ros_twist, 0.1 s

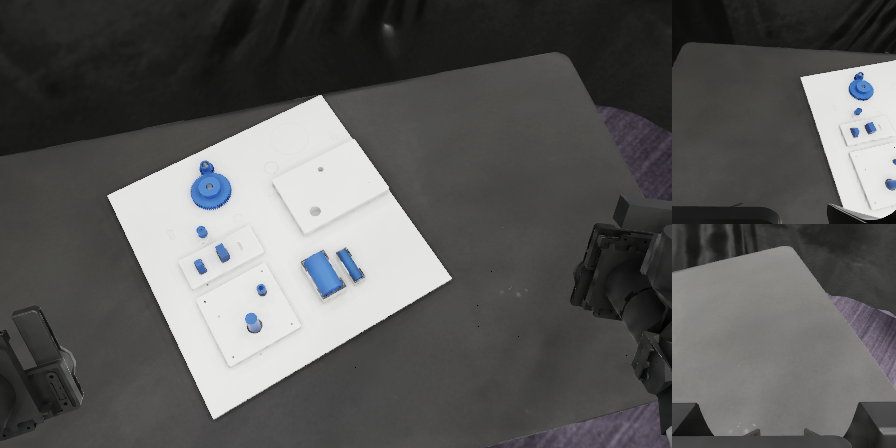R 286 -377 130, 69 -33 -65, -43 -90 1, 37. L 336 255 216, 73 1 -69, 2 -100 1, 72. Camera 159 -2 780, 40 -13 -91, -29 -96 1

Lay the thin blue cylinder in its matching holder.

finished: true
